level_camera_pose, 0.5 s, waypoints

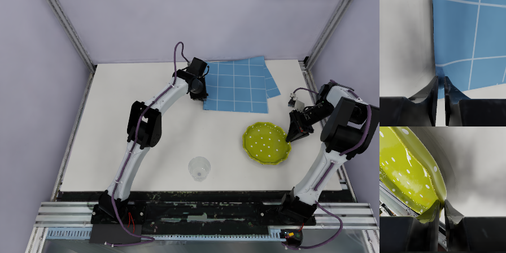R 385 816 402, -57 82 -8, 81 58 10, 8. L 38 825 626, 30 84 46, 95 -31 -5, 8. Camera 860, -3 87 50, 100 3 0
R596704351443582492581558510008 L510706407530584546595469495008

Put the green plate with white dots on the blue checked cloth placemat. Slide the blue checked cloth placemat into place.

R595695349442581493580559509000 L509704406529584545595469495000
